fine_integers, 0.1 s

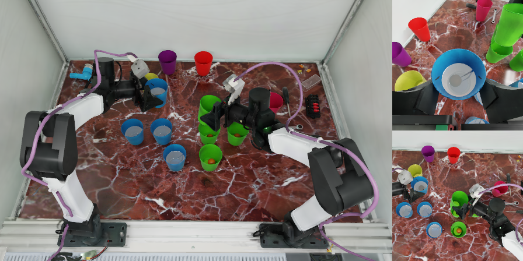R 361 -53 167, 56 79 -24, -77 60 21, 69. L 436 129 164, 38 -88 -29, -91 -41 4, 70. Camera -170 -6 923, 52 0 -86, 1 -100 1
36081,-5324,16735,-6894,17676,8217,6937,43613,12877,16415,17783,-11156,12788,6967

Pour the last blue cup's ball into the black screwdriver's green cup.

30511,-1370,17833,-9930,15646,10616,6532,40915,8670,19826,16089,-12450,11926,6598
